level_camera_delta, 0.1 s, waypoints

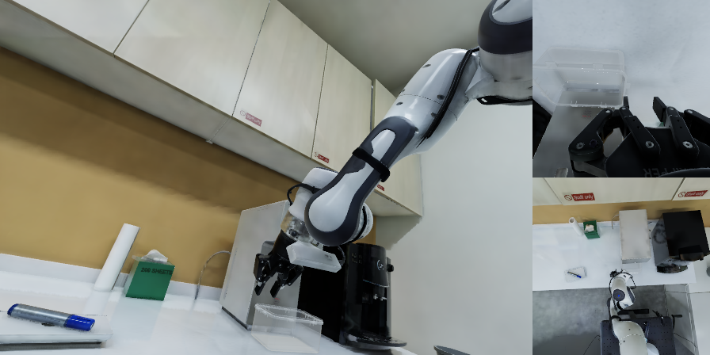R 13 59 631, -26 85 45, -85 2 -52, 44. Camera 182, -8 -37 93, 98 -21 0

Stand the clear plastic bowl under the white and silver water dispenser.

R496484489495502500499
